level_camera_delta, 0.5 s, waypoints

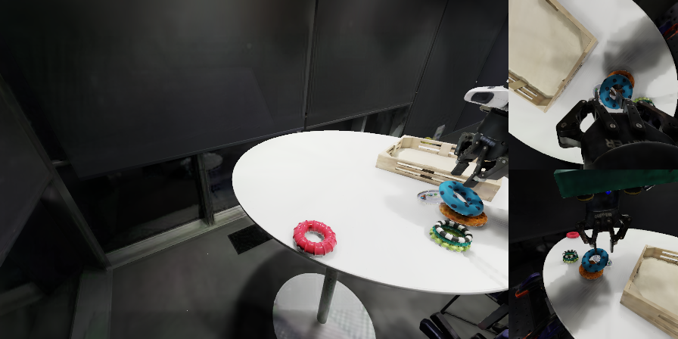R 513 281 437, -7 99 14, -17 13 -98, 45. Camera 372, -2 47 88, 100 4 0

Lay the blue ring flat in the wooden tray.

R494530505501501502499
